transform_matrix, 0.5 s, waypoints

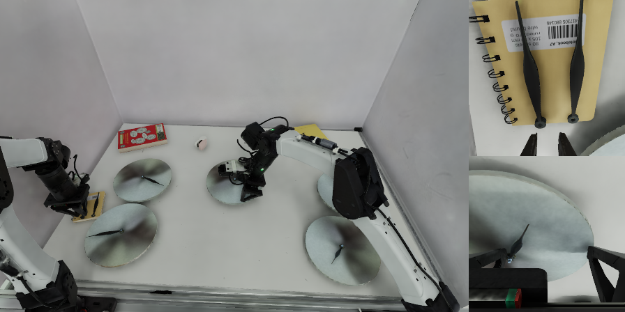R 387 3 41, -5 42 -91, -99 -15 -2, 96. L 258 501 42, -5 -4 -100, 18 -98 3, 20. Camera -148 9 691, 73 3 -69, 5 -100 1
right matrix: 0.144 -0.988 -0.049 0.387 -0.895 -0.151 0.421 0.003 -0.423 -0.017 -0.906 0.041; gripper: 0.096
left matrix: 0.982 0.185 -0.048 0.258 0.183 -0.982 -0.039 0.501 -0.055 0.029 -0.998 0.042; gripper: 0.020

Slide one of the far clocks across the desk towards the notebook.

right matrix: 0.140 -0.987 -0.075 0.382 -0.905 -0.158 0.395 0.000 -0.402 0.012 -0.916 0.029
left matrix: 0.977 0.212 -0.030 0.263 0.212 -0.977 -0.012 0.509 -0.032 0.006 -0.999 0.037; gripper: 0.019
